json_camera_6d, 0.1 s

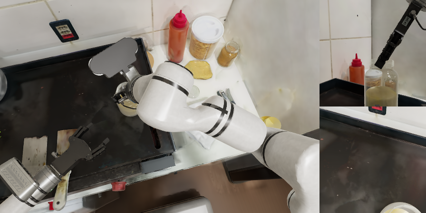R -96 -46 602, -33 -7 94, 77 -59 23, 59. L -180 80 603, 65 -64 41, 75 62 -23, 62. Camera 893, 0 -35 -94
{"right": {"position": [-0.096, -0.046, 0.602], "rotation": [-0.544, -0.802, -0.247, 0.772, -0.594, 0.226], "gripper": 0.059}, "left": {"position": [-0.180, 0.080, 0.603], "rotation": [0.105, -0.456, -0.884, 0.750, 0.620, -0.230], "gripper": 0.062}}

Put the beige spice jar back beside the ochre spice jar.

{"right": {"position": [-0.090, -0.050, 0.601], "rotation": [-0.532, -0.810, -0.247, 0.782, -0.582, 0.223], "gripper": 0.045}, "left": {"position": [-0.180, 0.080, 0.603], "rotation": [0.105, -0.456, -0.884, 0.751, 0.619, -0.231], "gripper": 0.062}}
